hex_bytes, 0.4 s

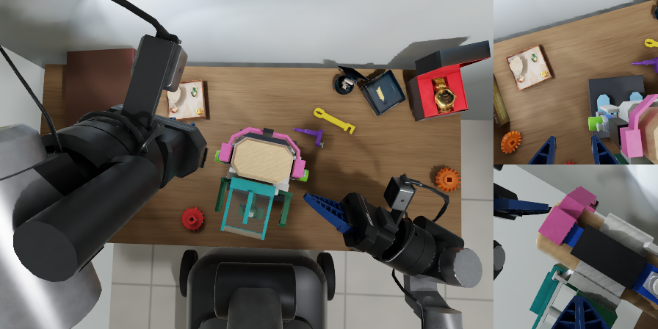R 88 581 -23, -86 -26 44, 3 84 55, 0. L -106 452 80, 15 90 41, 96 -3 -28, 24. Camera 858, -4 100 6, 100 4 0

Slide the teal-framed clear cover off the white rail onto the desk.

800800800800800800FFF76A8CF81880775E7F5C09
